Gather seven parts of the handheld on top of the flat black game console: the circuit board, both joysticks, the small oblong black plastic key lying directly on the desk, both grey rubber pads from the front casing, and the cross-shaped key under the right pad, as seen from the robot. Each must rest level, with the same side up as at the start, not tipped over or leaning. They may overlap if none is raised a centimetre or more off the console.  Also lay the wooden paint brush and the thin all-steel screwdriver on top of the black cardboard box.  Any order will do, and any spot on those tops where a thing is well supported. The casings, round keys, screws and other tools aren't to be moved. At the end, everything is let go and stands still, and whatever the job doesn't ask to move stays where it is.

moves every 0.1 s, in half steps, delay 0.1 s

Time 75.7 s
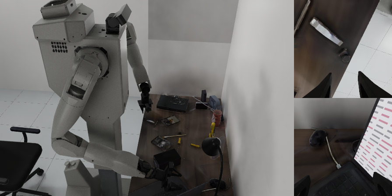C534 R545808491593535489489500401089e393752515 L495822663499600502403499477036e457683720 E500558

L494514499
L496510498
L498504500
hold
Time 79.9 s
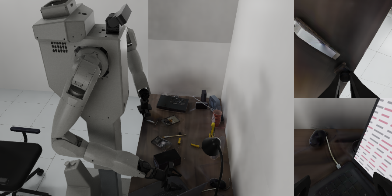C534 R545808491593535489489500401089e393752515 L494834663499600502403500475014e458692716 E500558

hold
hold
hold
L505472506
L509448509
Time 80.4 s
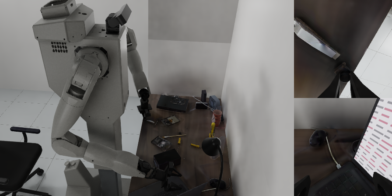C534 R545808491593535489489500401089e393752515 L494834663499600502403500475014e458691717 E500558

L526436531
L548436557
L562456568
L557474566
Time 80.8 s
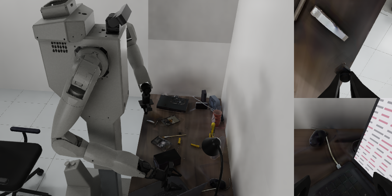C534 R545808491593535489489500401089e393752515 L498824668498600501403498475014e457683719 E500558

L553484563
L530490535
L534490537
L543488548
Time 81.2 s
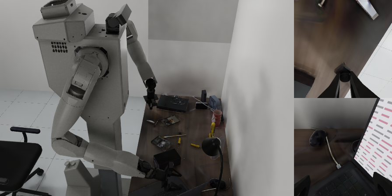C534 R545808491593535489489500401089e393752515 L506822677498600501403499475014e458679720 E500558

L555484562
L541484546
L537486542
L539488544
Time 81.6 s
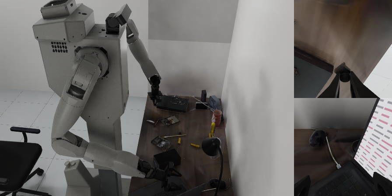C534 R545808491593535489489500401089e393752515 L514819686499600502403500475014e459678721 E500558

L548488557
L541488540
L533498529
L523508526
